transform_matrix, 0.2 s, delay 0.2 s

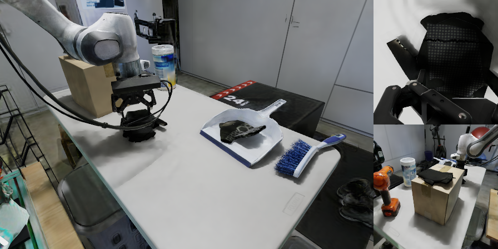R 468 13 49, 0 -2 -100, -91 41 0, 88. Camera 165 -593 434, 57 62 -54, 73 -69 -3
matrix: -0.408 -0.913 -0.005 0.468 -0.913 0.408 -0.015 0.013 0.016 -0.002 -1.000 0.049; gripper: 0.088

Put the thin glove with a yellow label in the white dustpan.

matrix: -0.412 -0.911 -0.009 0.468 -0.911 0.412 -0.004 0.016 0.008 0.006 -1.000 0.032
